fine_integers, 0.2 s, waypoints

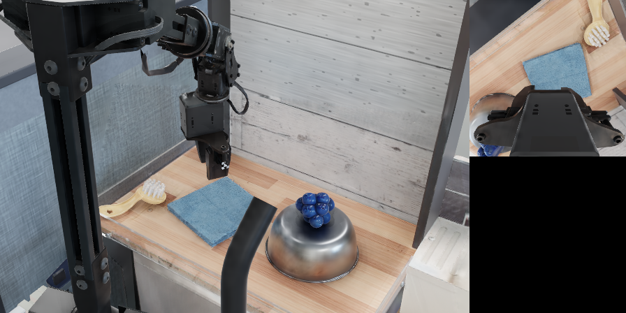R 281 102 110, 6 5 -100, 54 84 8, 28. Camera -194 -283 522, 67 50 -55, 60 -80 0
28120,10238,10984,8714,29695,1063,2846

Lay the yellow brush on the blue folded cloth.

26840,13695,10032,8080,30137,1473,2714
